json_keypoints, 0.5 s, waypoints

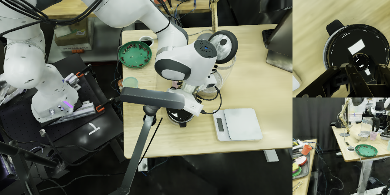R 423 -383 94, -7 -4 -100, -43 90 0, 30. Camera 108 -578 836, 26 38 -89, 83 -55 1
{"arm": {"points": [431.9, -378.2, 213.5, 434.0, -405.3, 94.0, 412.4, -360.5, 93.8]}}

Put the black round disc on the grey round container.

{"arm": {"points": [436.4, -382.0, 210.9, 431.4, -395.4, 91.4, 422.7, -377.3, 91.4]}}
